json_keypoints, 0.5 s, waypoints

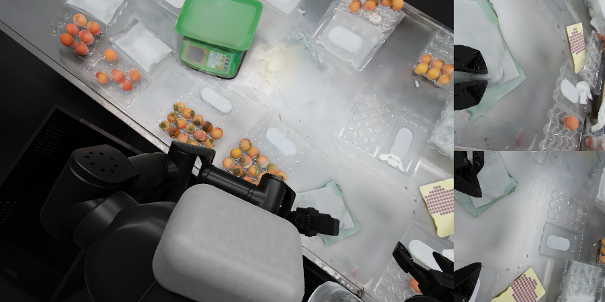R 377 -437 237, 52 24 -82, 40 -92 -1, 92. L 312 -290 51, 39 -67 -63, -87 -50 0, 9. Camera 146 31 1002, 15 12 -98, 63 -78 0
{"right": {"points": [314.6, -465.6, 335.5, 355.3, -385.5, 238.1, 399.7, -488.7, 236.7]}, "left": {"points": [265.0, -209.1, 126.6, 299.2, -297.0, 51.0, 324.0, -282.8, 51.1]}}

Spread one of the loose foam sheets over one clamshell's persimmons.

{"left": {"points": [302.9, -166.1, 201.5, 329.5, -259.7, 130.7, 347.8, -251.7, 129.8]}}
